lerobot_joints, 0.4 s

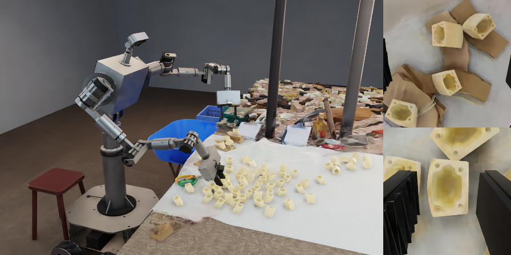R joints 161 -86 -51 -64 8 88 -5, 586 -229 45, 34 38 -86, 3 -92 -39, 35. L joints -1 26 -30 -98 -89 71 10, 482 317 179, 17 -36 -92, -90 -43 1, 72. Camera 967 -1676 858, -32 88 -34, 94 34 0
{"right_j1.pos": 161.4, "right_j2.pos": -86.1, "right_j3.pos": -51.1, "right_j4.pos": -63.7, "right_j5.pos": 7.6, "right_j6.pos": 88.2, "right_j7.pos": -5.4, "right_grip.pos": 49, "left_j1.pos": -0.7, "left_j2.pos": 26.3, "left_j3.pos": -30.4, "left_j4.pos": -97.8, "left_j5.pos": -89.4, "left_j6.pos": 70.7, "left_j7.pos": 9.6, "left_grip.pos": 100}

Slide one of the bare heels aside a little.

{"right_j1.pos": 161.0, "right_j2.pos": -85.1, "right_j3.pos": -53.3, "right_j4.pos": -61.7, "right_j5.pos": 9.4, "right_j6.pos": 86.3, "right_j7.pos": -4.7, "right_grip.pos": 0, "left_j1.pos": -0.2, "left_j2.pos": 25.8, "left_j3.pos": -30.6, "left_j4.pos": -97.7, "left_j5.pos": -89.6, "left_j6.pos": 69.9, "left_j7.pos": 10.4, "left_grip.pos": 100}
